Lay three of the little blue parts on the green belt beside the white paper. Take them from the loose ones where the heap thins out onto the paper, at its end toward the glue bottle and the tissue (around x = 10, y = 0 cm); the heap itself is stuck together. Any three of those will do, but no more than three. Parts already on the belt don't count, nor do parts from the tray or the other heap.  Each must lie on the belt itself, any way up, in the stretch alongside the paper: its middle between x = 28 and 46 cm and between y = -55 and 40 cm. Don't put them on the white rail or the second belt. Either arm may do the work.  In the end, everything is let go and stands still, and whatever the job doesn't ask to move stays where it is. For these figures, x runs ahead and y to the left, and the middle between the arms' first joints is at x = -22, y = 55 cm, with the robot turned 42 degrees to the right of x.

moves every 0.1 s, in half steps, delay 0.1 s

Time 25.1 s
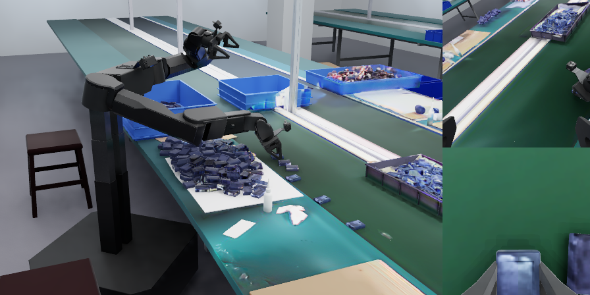C520 R559684723550586509517500402031e475628673 L515587785588534468458530414099e468600870

hold
hold
R501500498500500500518
R501498498500500500518
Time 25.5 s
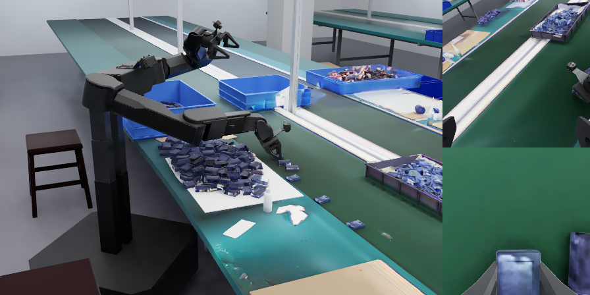C520 R559684723550586509518500402031e475628673 L515587785588534468458530414099e468600870

R499484497500502500516
R499468497
R497438501
R498408504
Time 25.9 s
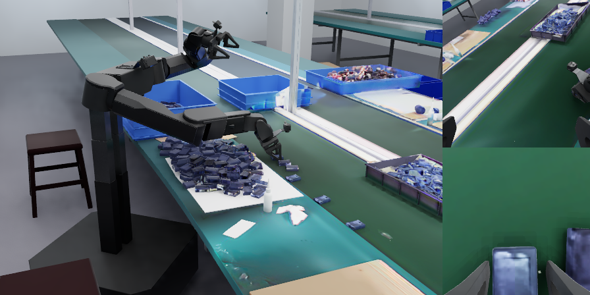C520 R558683723547588507516500401047e476626673 L515587785588534468458530414099e468600870

R498394506502496494500
R493402495
R487422495
R486432496
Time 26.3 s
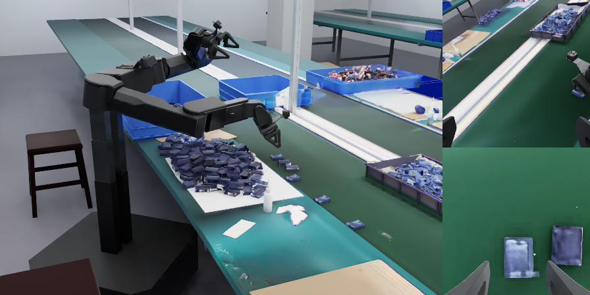C520 R557669723548587507516499401047e476620671 L515587785588534468458530414099e468600870

R490454502
R497468501
R498480499
R499482497
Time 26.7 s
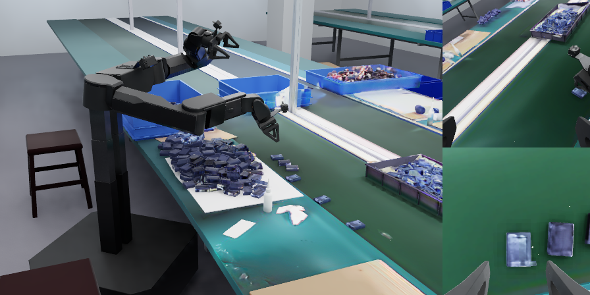C520 R556665723549587508517499401047e475617669 L515587785588534468458530414099e468600870

R499482497
R501484498
R500488500
R499494502
